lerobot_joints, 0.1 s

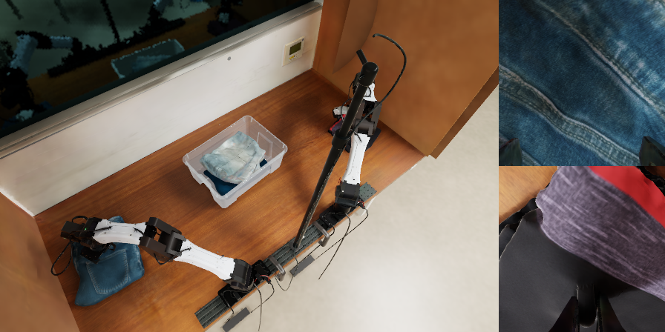R joints -51 140 123 -79 0 -97, 289 -598 60, -6 8 -99, 72 -68 -10, 9. L joints 41 144 130 -58 4 15, 423 615 58, 25 14 -96, 44 -90 -2, 69. Camera -261 422 1248, 45 -34 -82, -60 -80 0
{"right_j1.pos": -50.7, "right_j2.pos": 139.5, "right_j3.pos": 122.7, "right_j4.pos": -78.7, "right_j5.pos": -0.2, "right_j6.pos": -97.5, "right_grip.pos": 10, "left_j1.pos": 41.2, "left_j2.pos": 144.1, "left_j3.pos": 130.0, "left_j4.pos": -58.0, "left_j5.pos": 3.9, "left_j6.pos": 14.9, "left_grip.pos": 73}

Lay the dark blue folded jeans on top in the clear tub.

{"right_j1.pos": -50.2, "right_j2.pos": 132.8, "right_j3.pos": 126.3, "right_j4.pos": -81.1, "right_j5.pos": -0.2, "right_j6.pos": -96.7, "right_grip.pos": 0, "left_j1.pos": 41.3, "left_j2.pos": 143.9, "left_j3.pos": 128.9, "left_j4.pos": -57.6, "left_j5.pos": 4.6, "left_j6.pos": 15.2, "left_grip.pos": 74}
